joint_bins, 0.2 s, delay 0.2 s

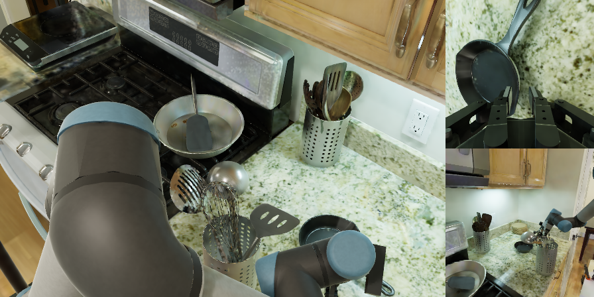R joints -215 -65 116 -153 -66 28, 600 -139 66, 39 22 -89, -78 -44 -45, 24. Camera 60 -330 943, 51 50 -70, 69 -72 0

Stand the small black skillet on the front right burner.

129 132 127 124 128 129 73
